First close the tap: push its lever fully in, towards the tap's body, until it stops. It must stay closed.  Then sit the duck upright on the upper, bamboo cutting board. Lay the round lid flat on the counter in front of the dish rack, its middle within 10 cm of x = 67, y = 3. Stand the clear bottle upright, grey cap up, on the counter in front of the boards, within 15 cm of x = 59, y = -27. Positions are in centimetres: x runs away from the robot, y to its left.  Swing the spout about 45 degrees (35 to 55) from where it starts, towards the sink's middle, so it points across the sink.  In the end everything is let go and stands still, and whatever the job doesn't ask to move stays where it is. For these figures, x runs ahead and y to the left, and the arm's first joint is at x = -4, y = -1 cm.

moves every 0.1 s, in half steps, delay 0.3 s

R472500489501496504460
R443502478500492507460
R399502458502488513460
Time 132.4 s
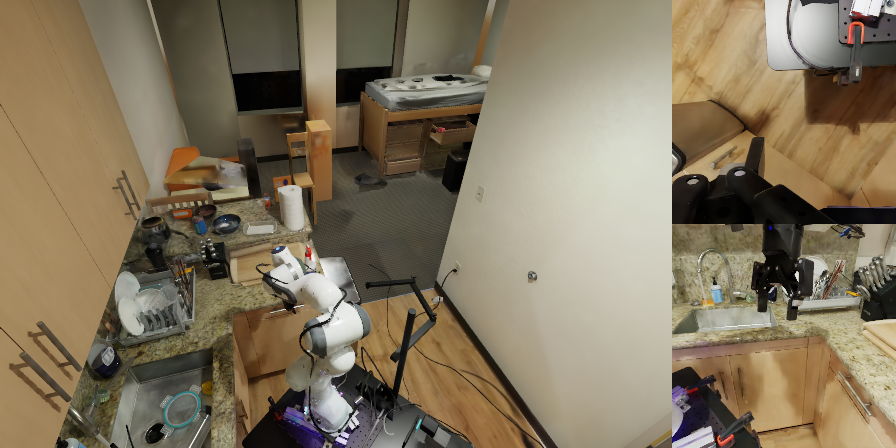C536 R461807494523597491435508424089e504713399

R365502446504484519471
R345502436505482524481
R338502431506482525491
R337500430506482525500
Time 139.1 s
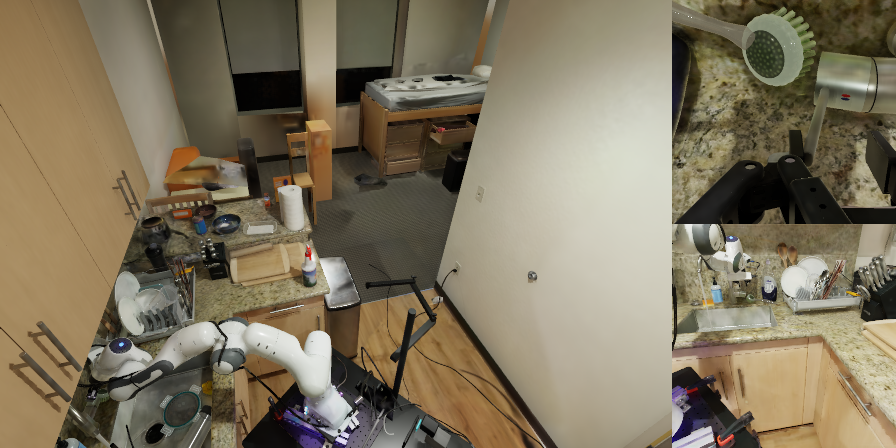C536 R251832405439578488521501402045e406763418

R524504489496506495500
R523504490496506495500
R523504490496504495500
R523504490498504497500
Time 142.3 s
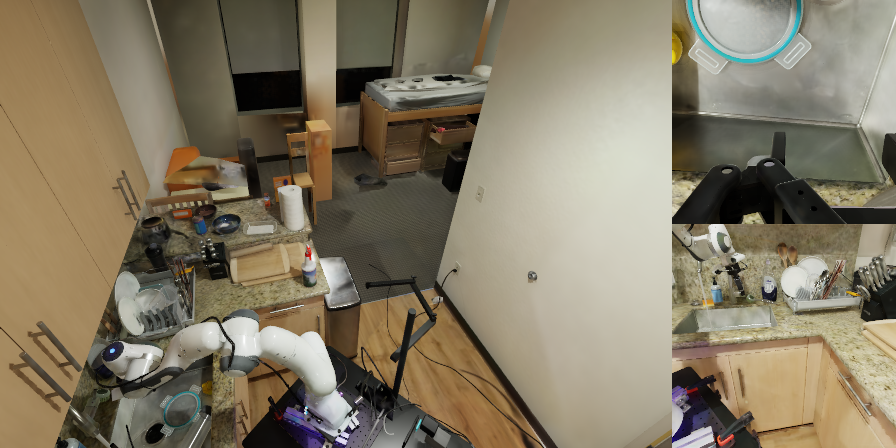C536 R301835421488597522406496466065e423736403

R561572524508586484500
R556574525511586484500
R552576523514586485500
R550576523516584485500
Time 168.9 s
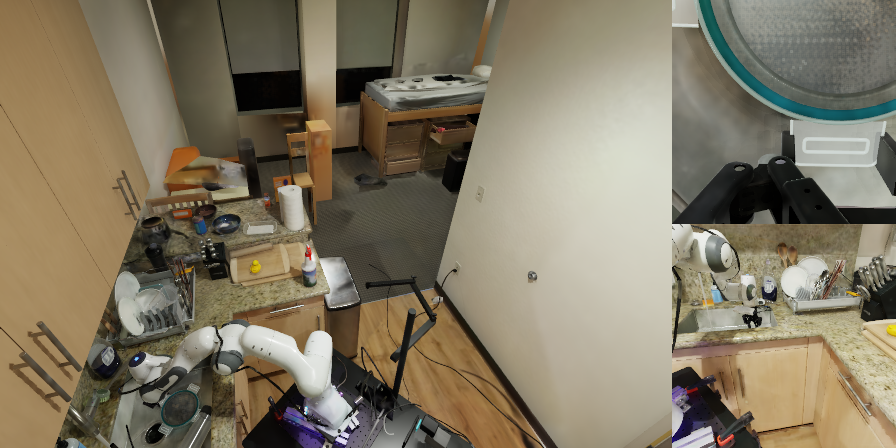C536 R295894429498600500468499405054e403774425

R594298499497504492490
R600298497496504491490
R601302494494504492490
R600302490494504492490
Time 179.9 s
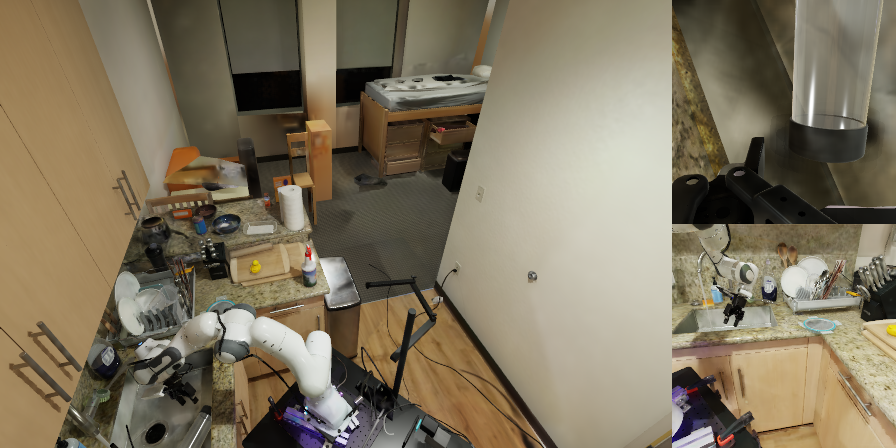C536 R344869411549582469418555517089e412750422

R492508503
R497504502
hold
hold
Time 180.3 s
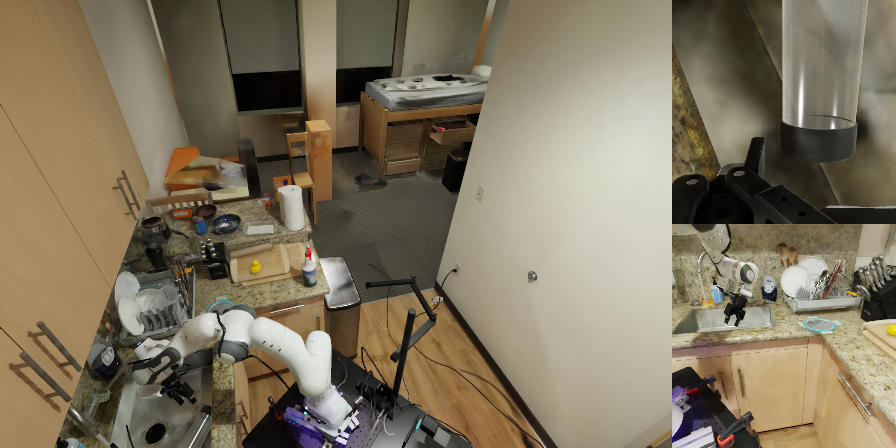C536 R342869412548582470419555520089e411751422

hold
hold
hold
hold
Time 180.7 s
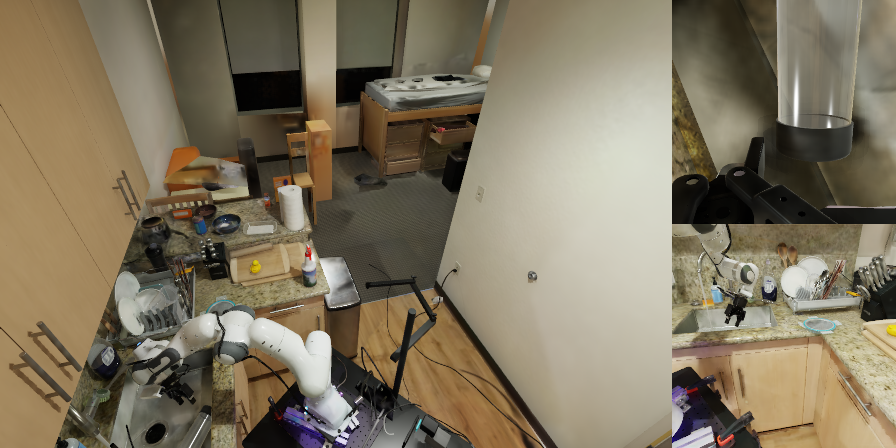C536 R341870412548583470419555521089e411752422

hold
hold
hold
hold
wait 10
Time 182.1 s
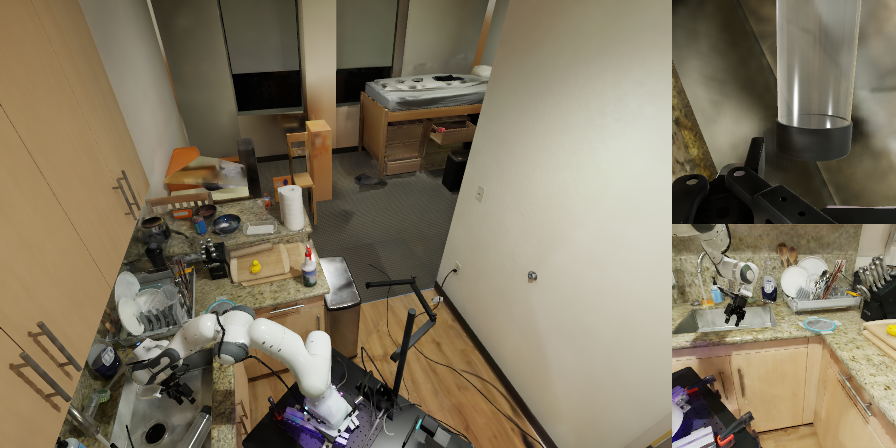C536 R341870412548583470419554521089e411752421

hold
hold
hold
R511524492
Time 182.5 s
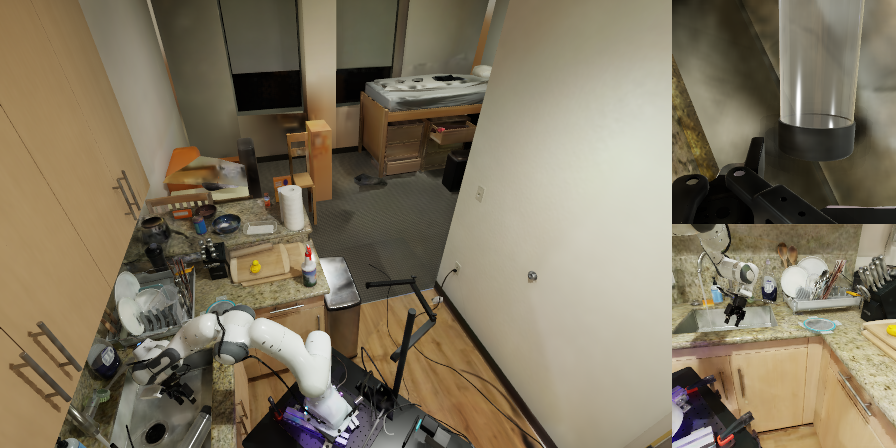C536 R341870412548583470419554521089e411751421

R526548481
R541572472
R550586463499500498500
R545576466
R534564472
R523552480
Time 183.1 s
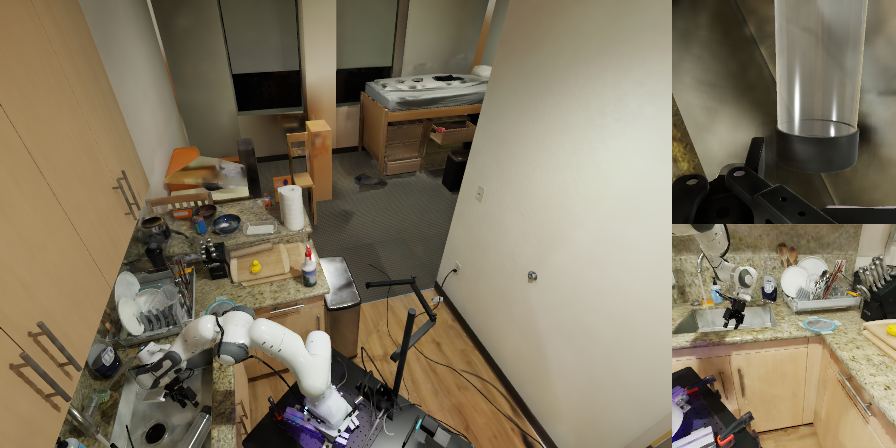C536 R345876410547583470419554522089e411751421

R517544482
R512542483
R514542482
R513544480
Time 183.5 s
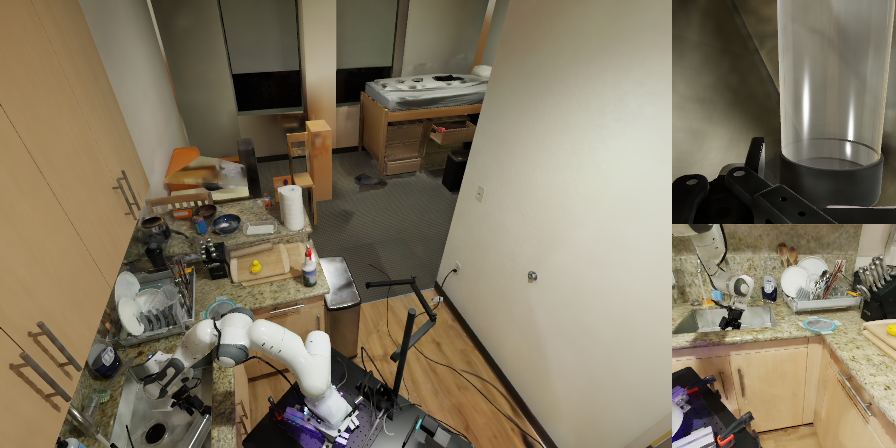C536 R351885406548583470419555522089e411752419

R513546480
R513546480
R513544480
R506534485
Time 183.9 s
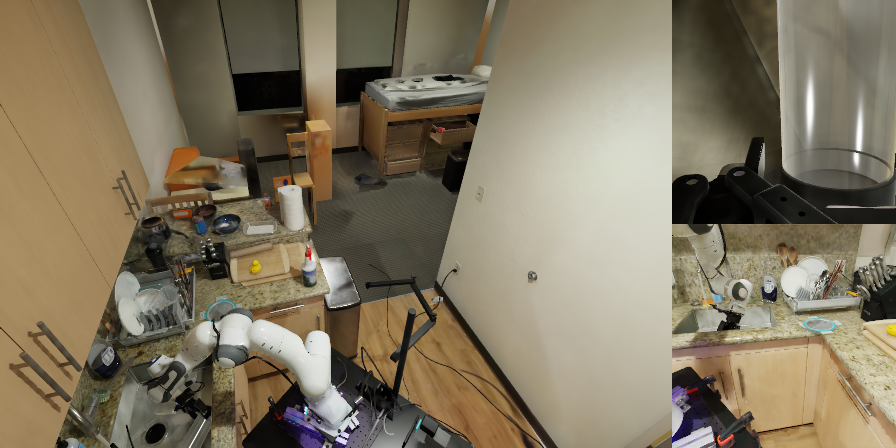C536 R354889405548583470419555523089e410752418

R502524489
R496516491
R492512493
R491512492
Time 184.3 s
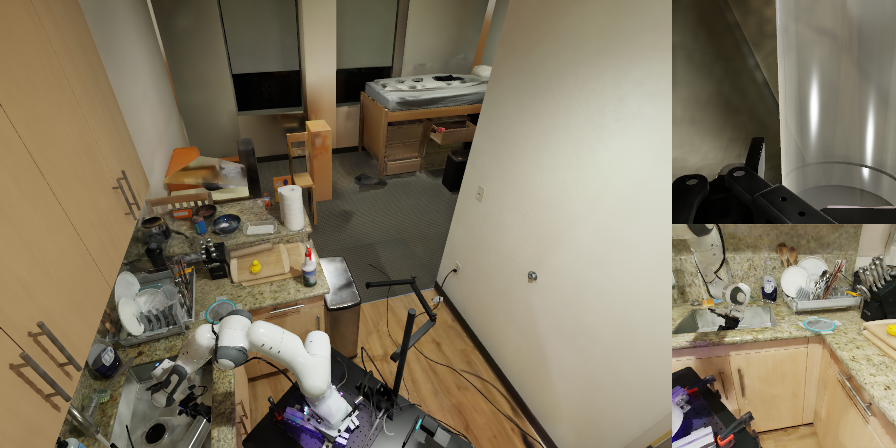C536 R357894403548583470419555523089e410753418

R492512493
R492512493
R492510496
R490508497
R492504499
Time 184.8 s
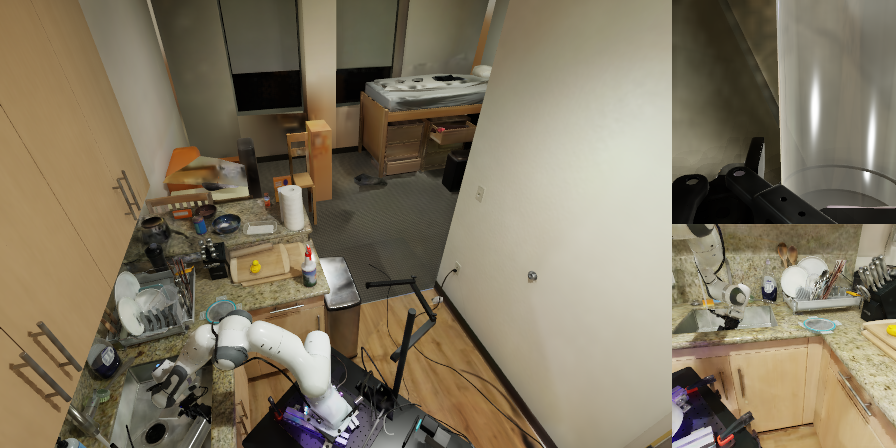C536 R357894403548583470419555522089e410754418

R494500499
hold
hold
R503496500
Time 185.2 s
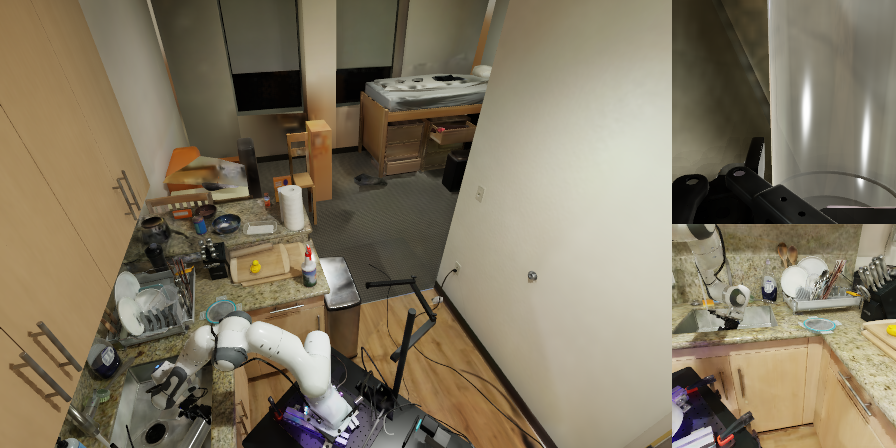C536 R356896402548583470419554521089e409755418

R503496500
R503496500
R503496500
R503496500
R504496499
R503498500
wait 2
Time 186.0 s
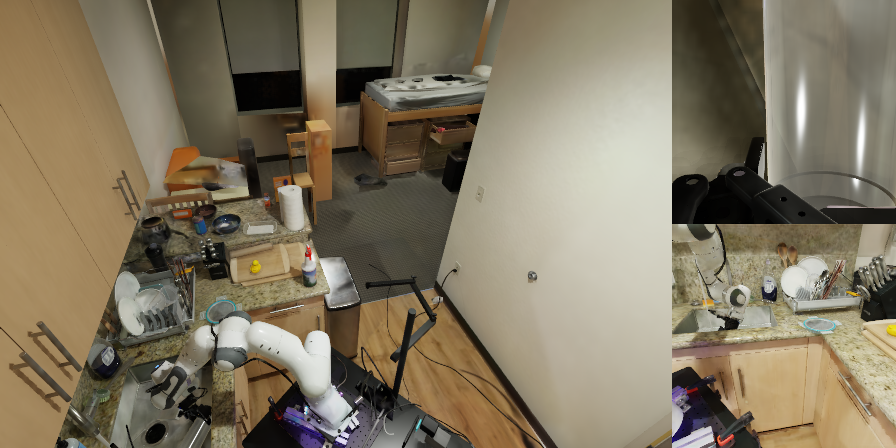C536 R356896402547583470419554521089e409756418

hold
R500498500500500500460
R500498500500500500460
R500498500500500500460
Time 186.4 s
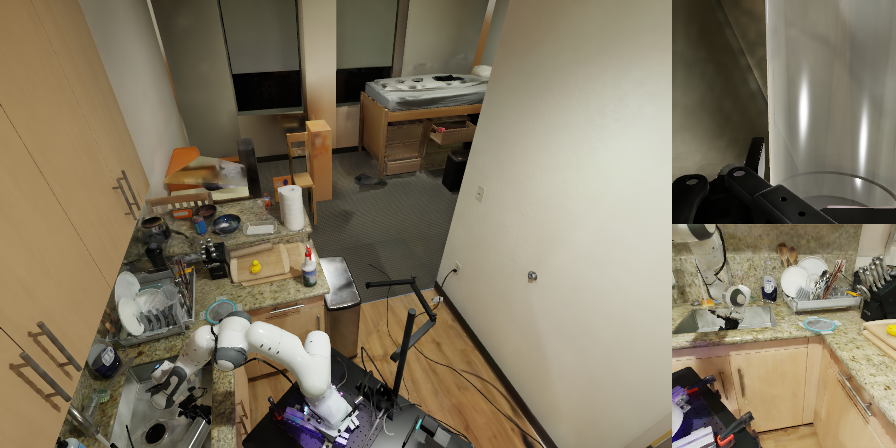C536 R356896402548582470419555521089e409756418

R500500500501500502460
R500500500501500502460
R500500500501500502460
R500500500501500502460
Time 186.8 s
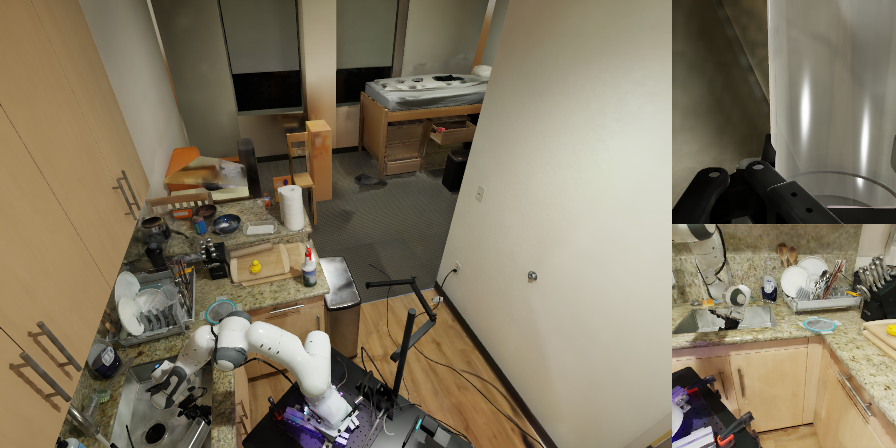C536 R356895402548582469419555521074e409756418

hold
hold
hold
hold
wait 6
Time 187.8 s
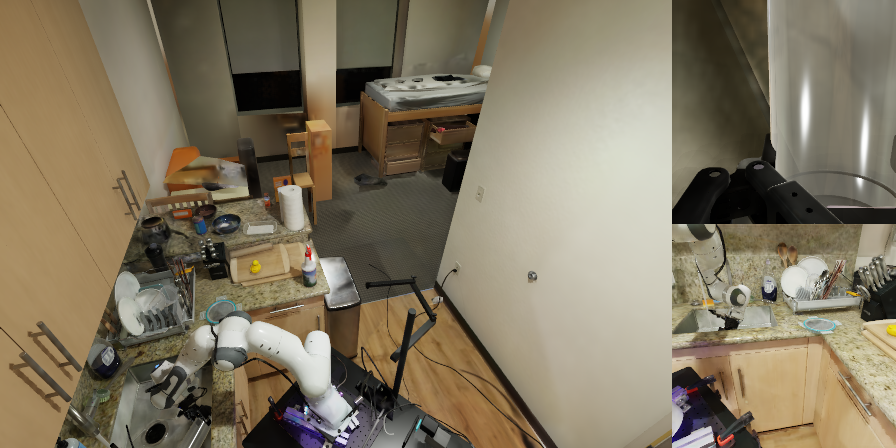C536 R356895402548582469419555521074e409755418

hold
hold
hold
hold
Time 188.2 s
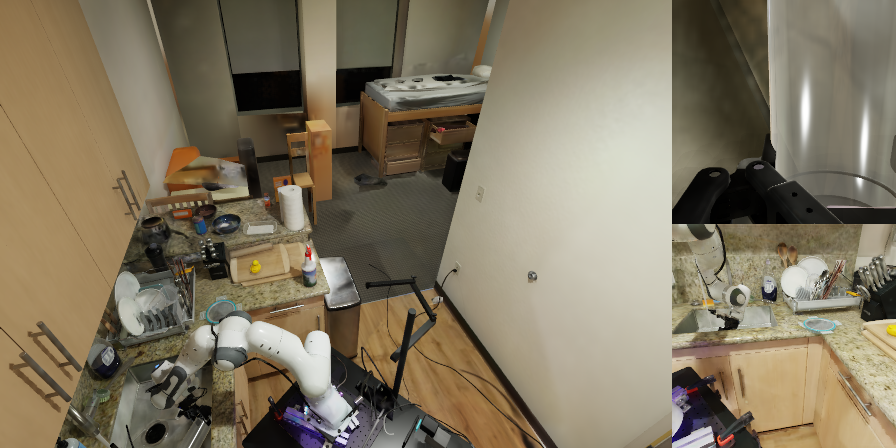C536 R356895402547583470419554521074e409755418

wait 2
R495470506
R488438511
R478386517
R472342523
R467312530
R465298534
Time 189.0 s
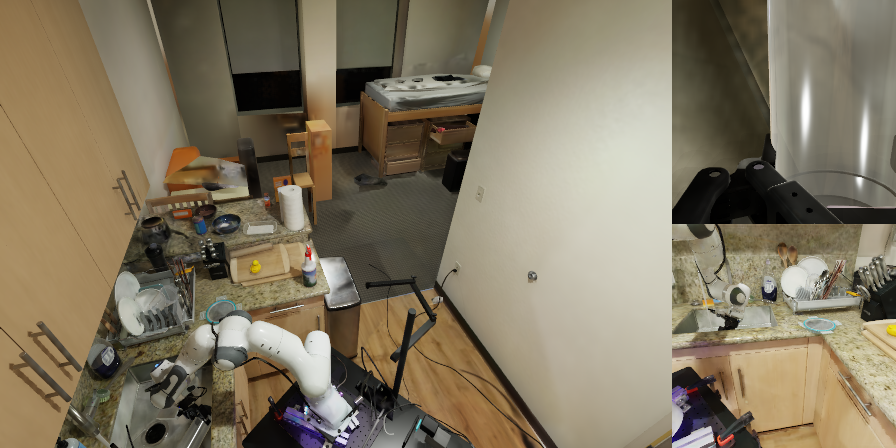C536 R354893402546583470418553521074e410753418

R467300542
R471306552506500495490
R486322575517498492490
R498332594526498491490
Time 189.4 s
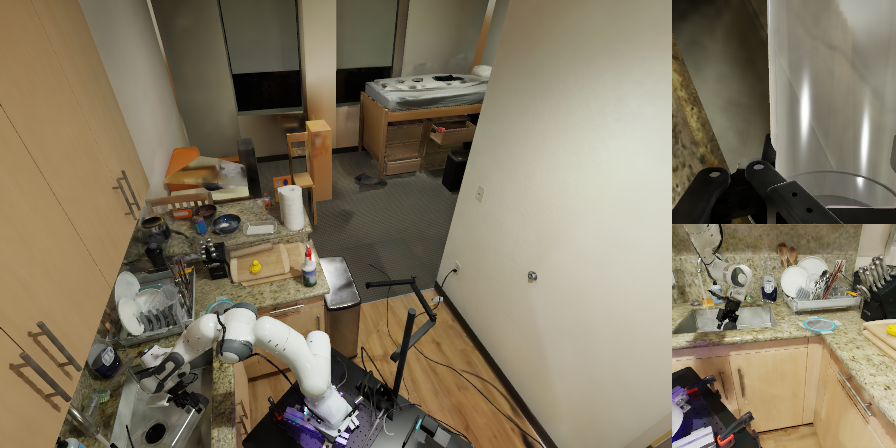C536 R349868405546583469418553521074e416743419

R519354618537496490490
R532370636544494489490
R547390650552494489490
R558404654556494488490
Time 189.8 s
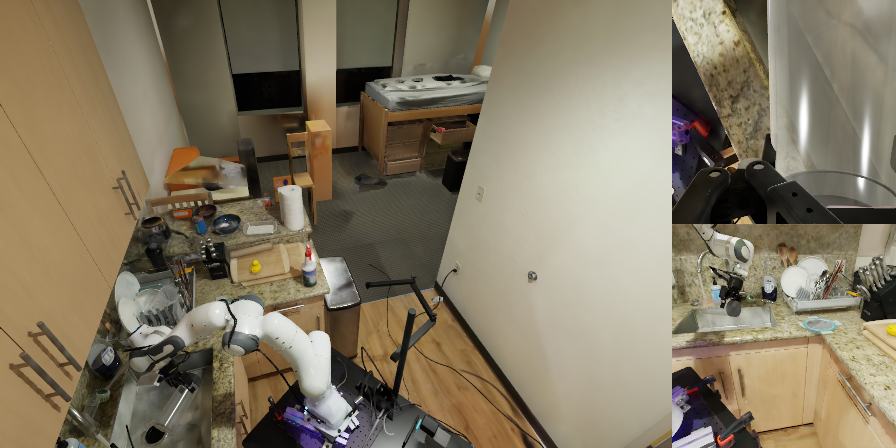C536 R347842415547585476418552524074e423734420

R565414656560494487490
R573418658562494489490
R578418657562494489490
R579416656562494489490
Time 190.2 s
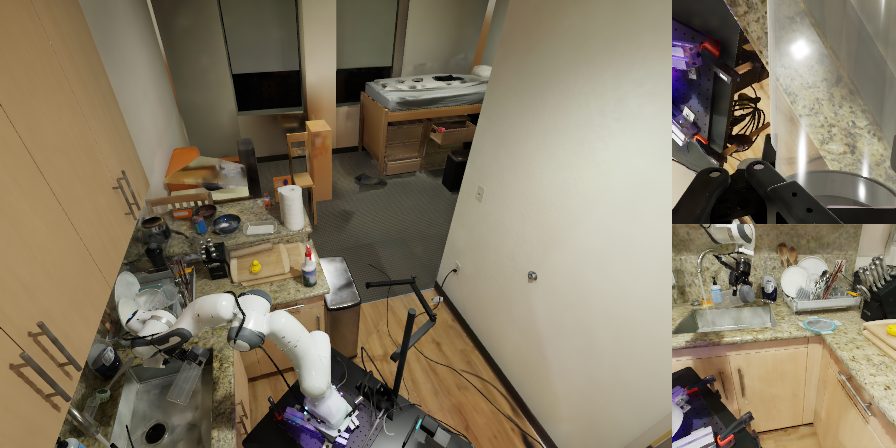C536 R353827438551586500419548534074e430728420

R580416657562494489490
R579420658560494490490
R576428661558494491490
R571436664557494492490
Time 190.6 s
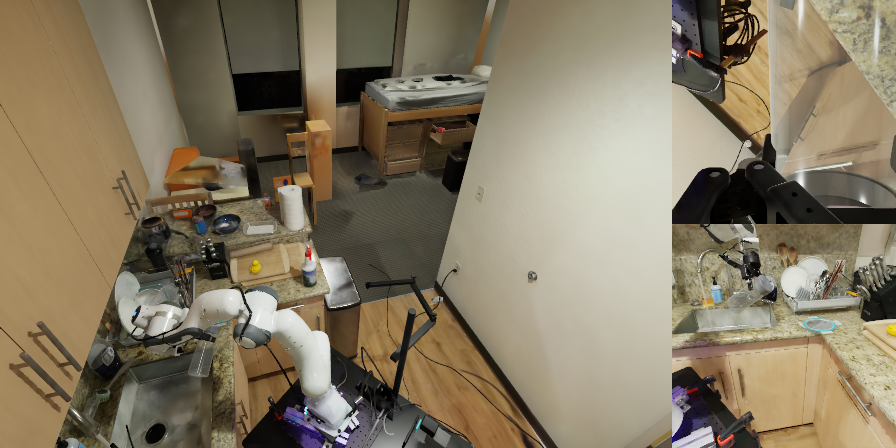C536 R363816462554579528420539545074e436723420

R566448668554492495490
R563456670552492496490
R560466673550492497490
R556472675548492497490
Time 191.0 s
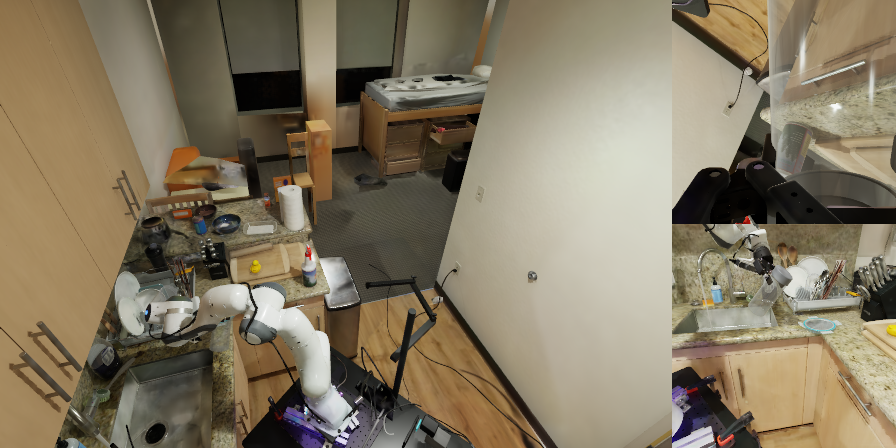C536 R375807487557564550420530553074e442720421

R553480678545492496490
R550486680542492496490
R544494682539494496490
R539502686539494496490
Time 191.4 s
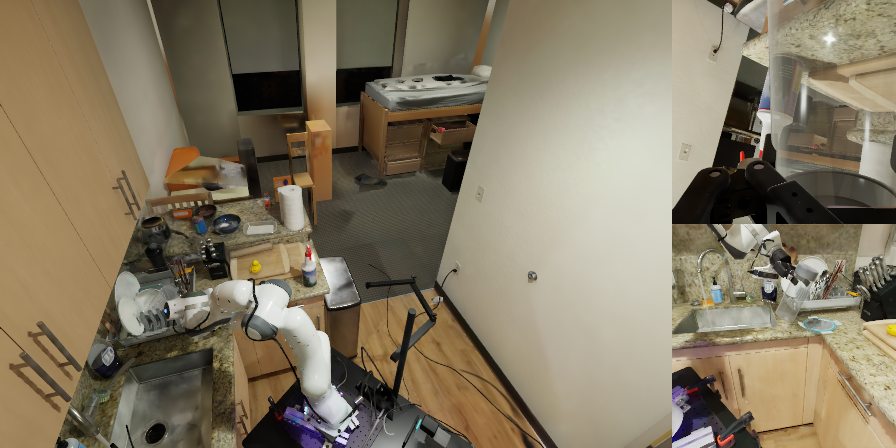C536 R385804513557548566419519556074e444719424

R534506689541494494490
R532506689541494492490
R523516670537496492490
R511522654535496494490
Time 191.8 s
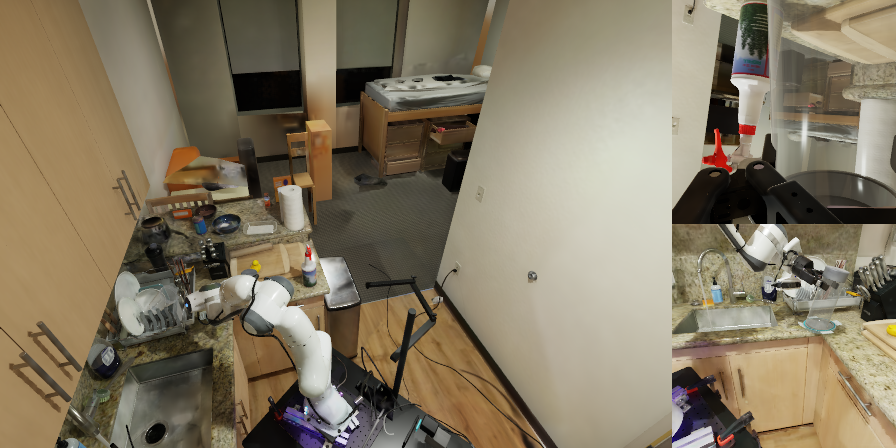C536 R395805539555536575418509556074e443720429

R494536615528496494490
R480546583521496494490
R470548553516496495490
R467544540514496495490
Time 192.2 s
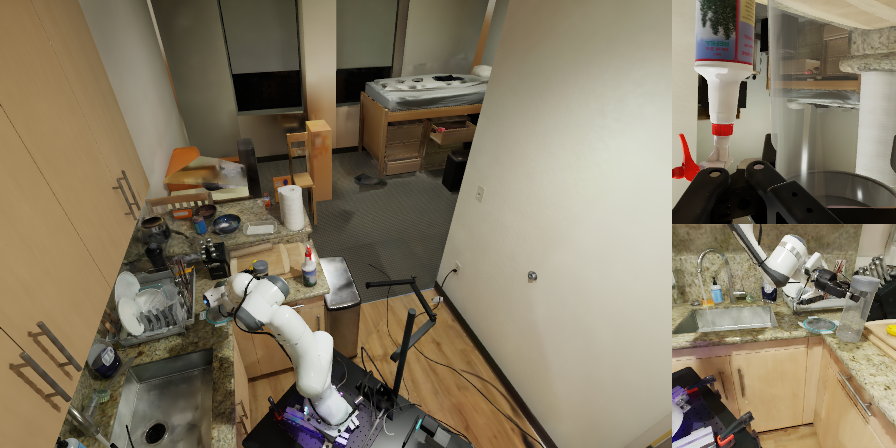C536 R403810560555524580417503556074e436726436

R470532533512496496490
R471522532510496497490e472538523
R473516530509496498490
R474514529508496497490
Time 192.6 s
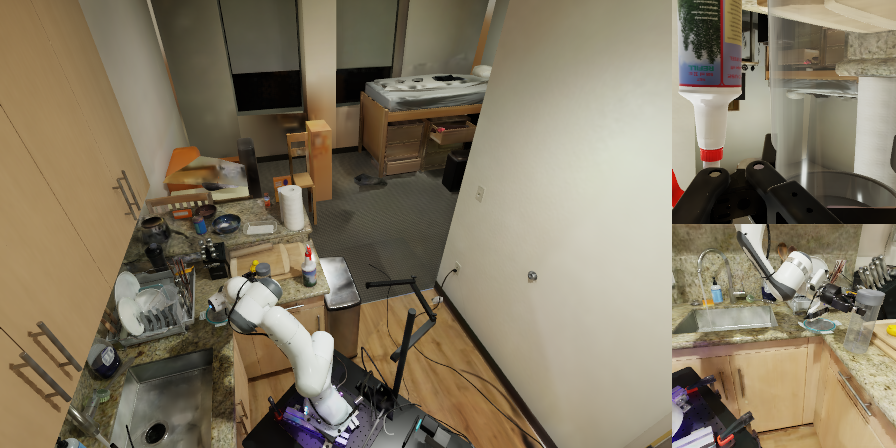C536 R404820565555520581417502556074e429733439

R477504530508498497490
R480502527506498498490
R482502526506498498490
R481502524506498498490
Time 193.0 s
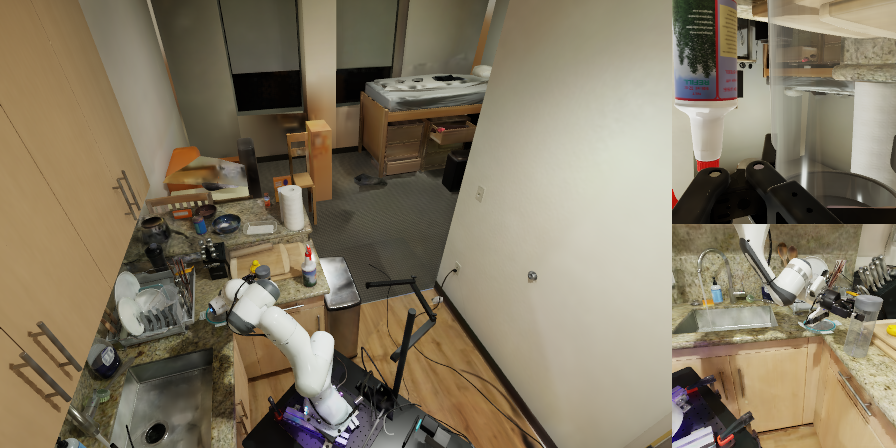C536 R403824565555519582417501555074e426736440

R481502524506498498490
R481502524506498498490
R484502522506498498490
R489502516
R490502510
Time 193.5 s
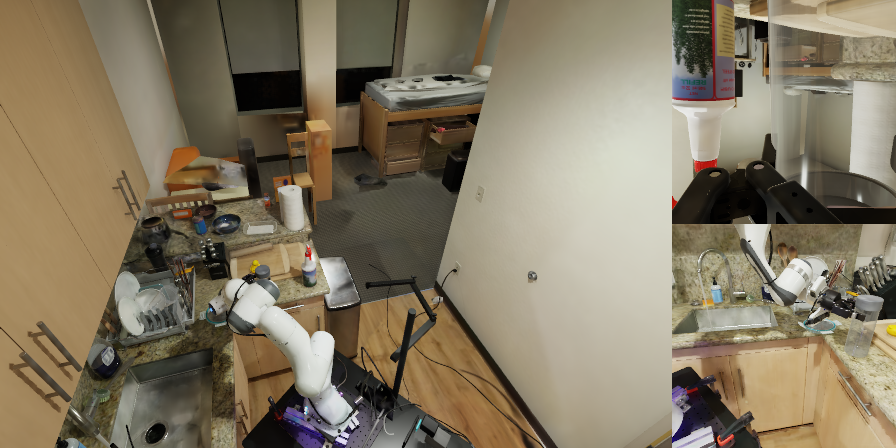C536 R402824566554518582417501555074e426737441

R494502505
R497502502
hold
hold
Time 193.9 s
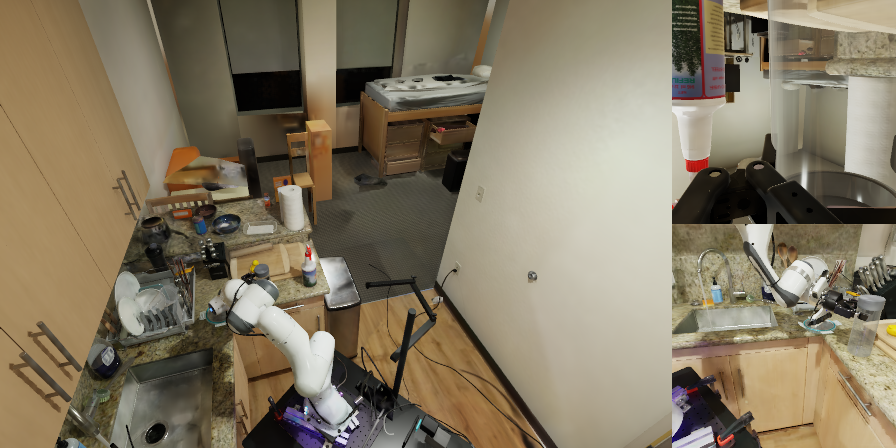C536 R401824568554516583416500555074e425738442

hold
hold
R500502497500500500516
R500502497500500500516
R500502497500500500516
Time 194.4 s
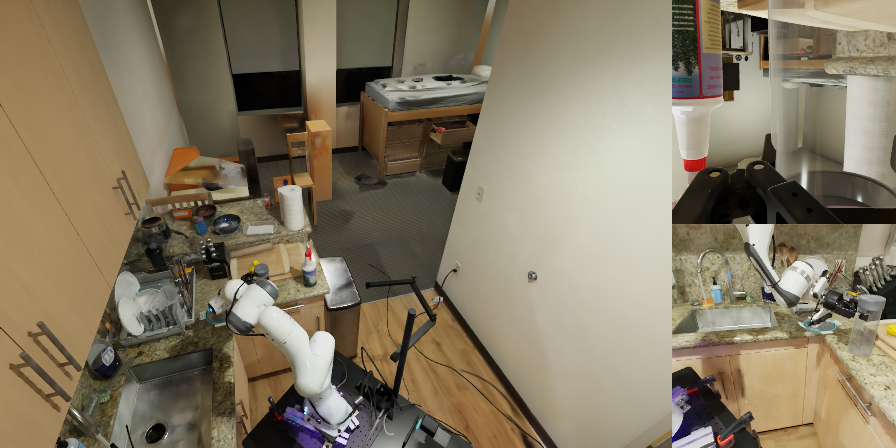C536 R400824569554516583416500555074e425739442

R502498499500500500508
R501492502
R501488502
R501488502
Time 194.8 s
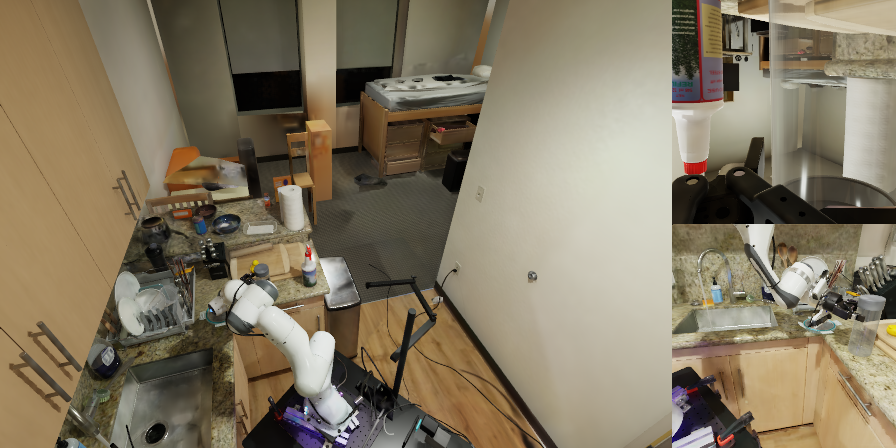C536 R400826568554516583416501554089e424739443

R503488500
R503490500
R503492498
R503494498
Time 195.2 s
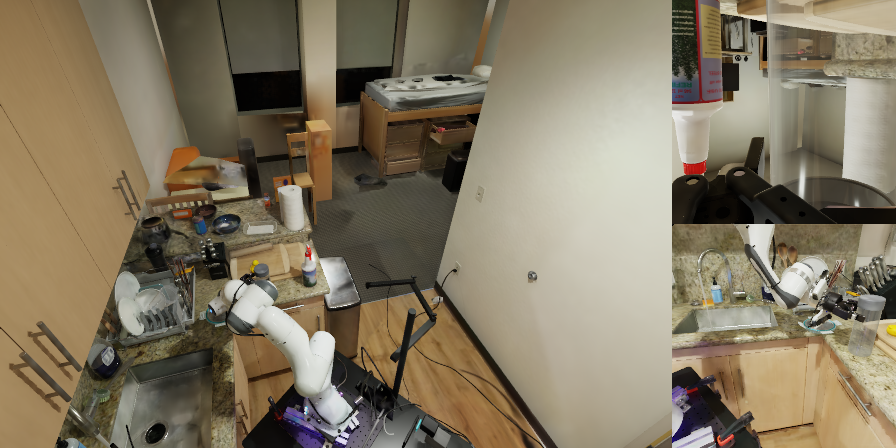C536 R400826569554516583416500554089e424740443

R502496496
R502498496
R502500496
R502500496
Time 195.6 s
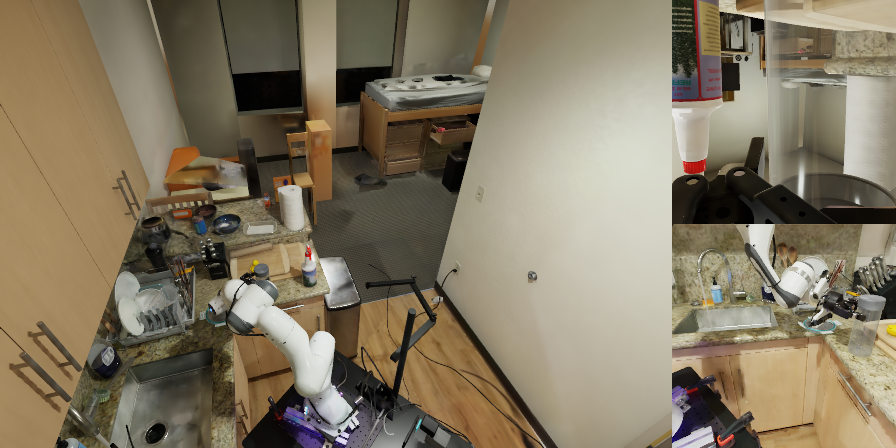C536 R400825569554516583416500555089e424739443

R502502496
R502502496
R502500496
hold
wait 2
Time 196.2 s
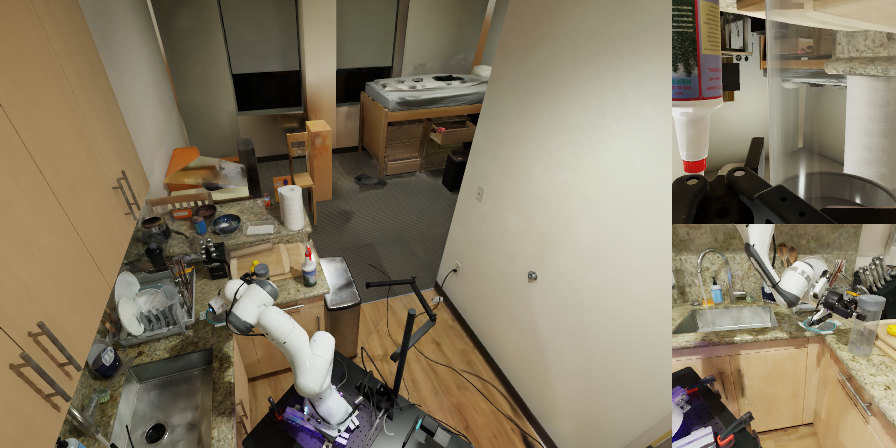C536 R400825569554516583416500555089e424739443

R488496481
R479494466
R470490450
R466488441
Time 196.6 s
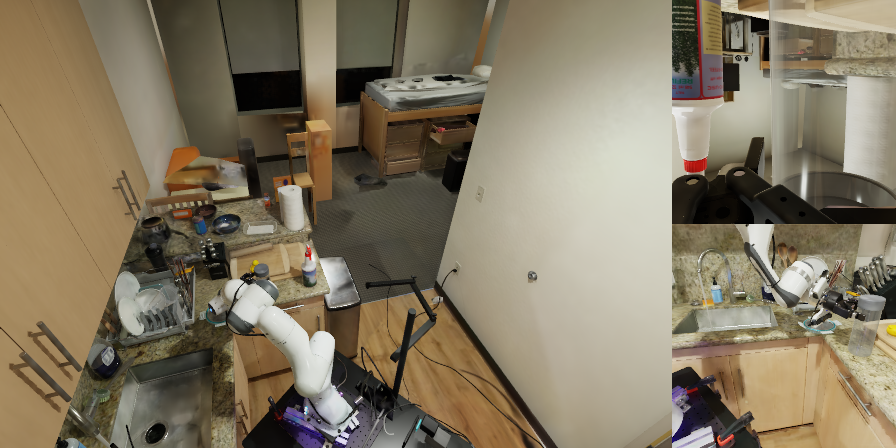C536 R400825568554516583416500554089e425739442

R463482430
R460476423
R450464400496502501500
R441452382496500501500
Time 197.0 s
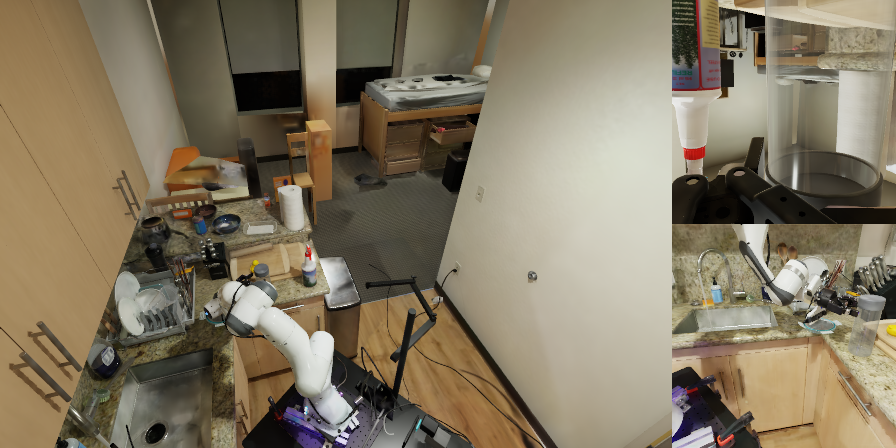C536 R395823563552515584415501553089e424737439

R437450360490488497500
R438452347486478495500
R447460340482464493500
R455462336480454490500
